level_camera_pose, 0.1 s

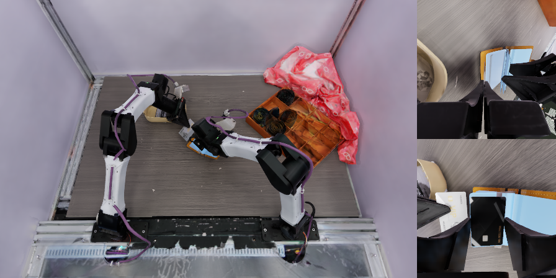R -32 921 521, -7 71 70, 73 51 -44, 57. L -105 911 585, 75 66 -3, 60 -70 -37, 1. Camera 966, -1 87 49, 100 2 0
R492730380493571570573551456057 L474728396575566497560430463001

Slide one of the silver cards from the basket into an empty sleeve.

R492730380493571570573551456055 L474728395574567496561430462000
